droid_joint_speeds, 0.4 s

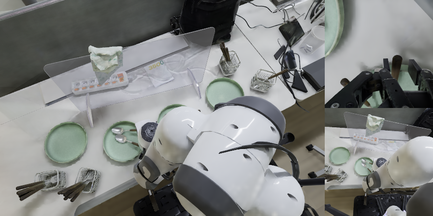R joints 11 12 13 -164 8 182 -25, 344 147 67, 9 7 -99, -63 78 0, 36. Camera 138 173 1039, 34 -17 -92, -45 -89 0

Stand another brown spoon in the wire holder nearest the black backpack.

[0.01, 0.06, -0.02, 0.02, 0.01, 0.05, -0.01, 0.60]
